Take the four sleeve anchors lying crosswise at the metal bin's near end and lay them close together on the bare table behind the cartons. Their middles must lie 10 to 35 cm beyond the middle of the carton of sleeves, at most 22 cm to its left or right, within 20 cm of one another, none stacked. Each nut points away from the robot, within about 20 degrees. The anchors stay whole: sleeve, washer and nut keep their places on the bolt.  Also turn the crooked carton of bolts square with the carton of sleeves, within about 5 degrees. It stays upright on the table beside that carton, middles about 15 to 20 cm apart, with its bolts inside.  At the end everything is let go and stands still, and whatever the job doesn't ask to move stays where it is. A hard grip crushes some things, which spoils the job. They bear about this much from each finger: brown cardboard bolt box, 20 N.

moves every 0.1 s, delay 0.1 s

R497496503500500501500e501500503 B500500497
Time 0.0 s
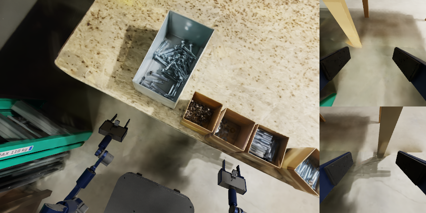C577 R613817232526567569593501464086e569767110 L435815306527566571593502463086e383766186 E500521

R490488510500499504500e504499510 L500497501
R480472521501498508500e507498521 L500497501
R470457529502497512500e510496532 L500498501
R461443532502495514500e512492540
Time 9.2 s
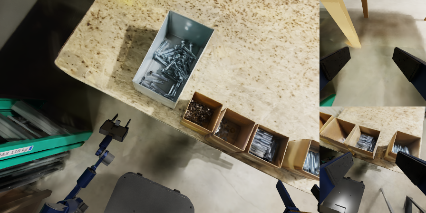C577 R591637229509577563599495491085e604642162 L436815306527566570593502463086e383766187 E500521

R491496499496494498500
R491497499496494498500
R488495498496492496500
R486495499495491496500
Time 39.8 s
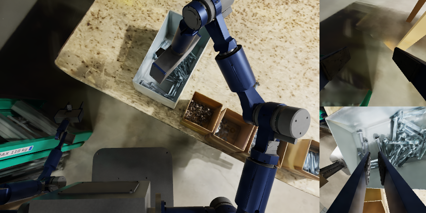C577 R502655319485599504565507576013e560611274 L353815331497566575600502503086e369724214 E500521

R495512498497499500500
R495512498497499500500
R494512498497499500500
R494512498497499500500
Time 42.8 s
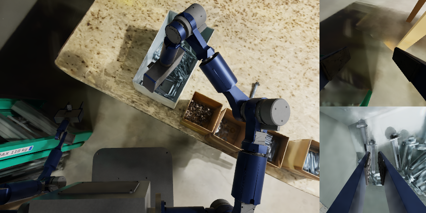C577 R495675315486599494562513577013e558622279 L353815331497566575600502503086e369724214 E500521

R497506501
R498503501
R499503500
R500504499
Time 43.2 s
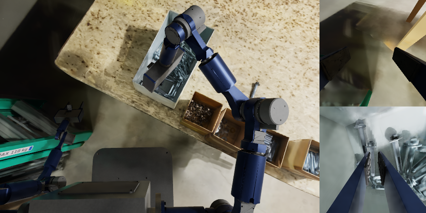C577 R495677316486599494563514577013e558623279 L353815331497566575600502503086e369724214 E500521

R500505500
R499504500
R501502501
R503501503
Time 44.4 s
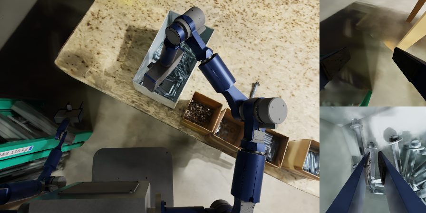C577 R495679317485599494562514577014e558624279 L353815331497566575600502503086e369724214 E500521

R501503501
hold
hold
hold
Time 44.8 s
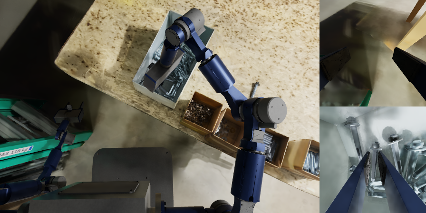C577 R495681317486599494563514577014e558625279 L353815331497566575600502503086e369724214 E500521

hold
R500500500500500500486
R500500500500499500486
R500500500500499500492
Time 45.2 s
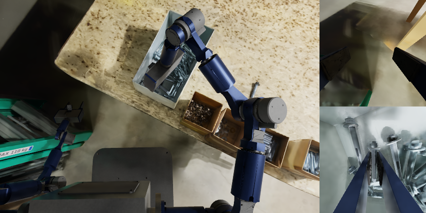C577 R495681318486599494563513577009e558625279 L353815331497566575600502503086e369724214 E500521

R500500500500500500492
R500500500500500500492
R501494500
R502488501
R502486501
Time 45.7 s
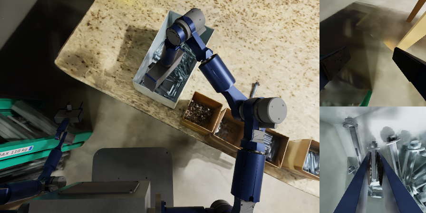C577 R496680318486599494563514577009e558625279 L353815331497566575600502503086e369724214 E500521

R502486501
R500492501
R499498500
hold
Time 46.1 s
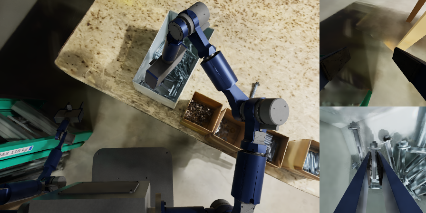C577 R497676318486599494563514577008e558622279 L353815331497566575600502503086e369724214 E500521

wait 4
R505490504501505500492e503494498
R518468514504517502492e513480491
R531442522508529505492e525466481
R540424523510535509492e531460473
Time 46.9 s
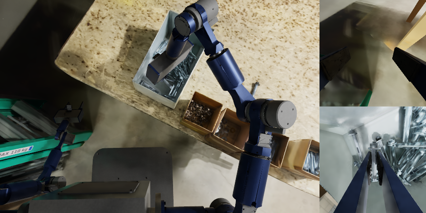C577 R501667322483599501575512565008e561617276 L353815331496566575600502503086e368724214 E500521

R542419517509535511492e532461469
R538428510508530511492e526468470
R524453503505519508492e518481480
R510481501502507504492e507493492
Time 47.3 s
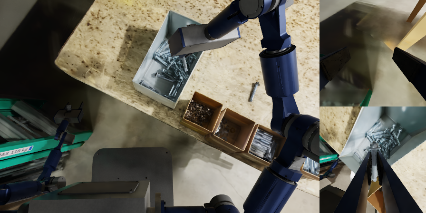C577 R517636329474594522594520526008e572602265 L352815331496566575600502503086e368724213 E500521

R502497500
hold
hold
hold
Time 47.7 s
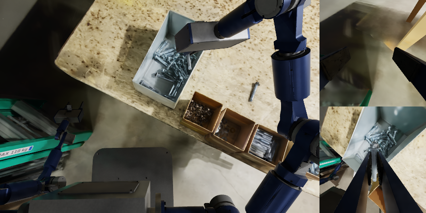C577 R518633328473593524595522523008e576602263 L353815331496566575600502503086e369724214 E500521

R515508503499504498492e507502498
R555533508496515495492e526509491
R600563505492526492492e548519481
R625584489488531490492e559525472
R626591468485532490492e556527465
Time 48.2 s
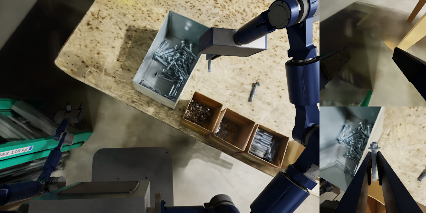C577 R547653331488597522599514495008e588607258 L352815331496566575600502504086e368724213 E500521

R603581456486527492492e545523465
R563552465491516495492e527515475
R523519485496505498492e510506491
R504503497
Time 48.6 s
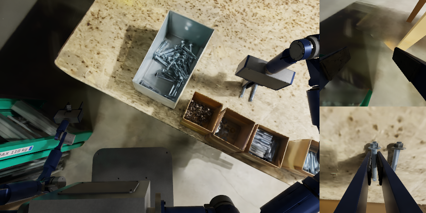C577 R585681317503600507592499461008e605615247 L353815331496566575600502503086e368724213 E500521

R500500500
hold
hold
R500494500500500500514
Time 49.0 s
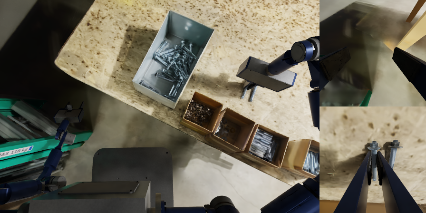C577 R586681317503600506592499461008e606615246 L353815332497566575600502503086e369724214 E500521

R500488500500500500507
R500486500
R500486500
R499492500
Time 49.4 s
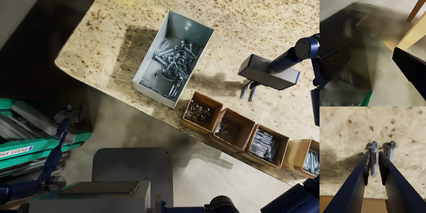C577 R586677317503600506592500461016e605614246 L353815332497566575600502503086e369724214 E500521

R499498500
hold
hold
R491494503501497501500e497498503
R466481509502486501500e488495512
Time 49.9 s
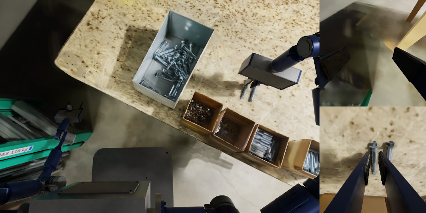C577 R585676317503600507592500461015e603613247 L353815332497566575600502503086e369724214 E500521

R435465513503474501500e476490523
R412455510505465501500e466487529
R400451501506459501500e460487530
R400453490505458500500e456487528
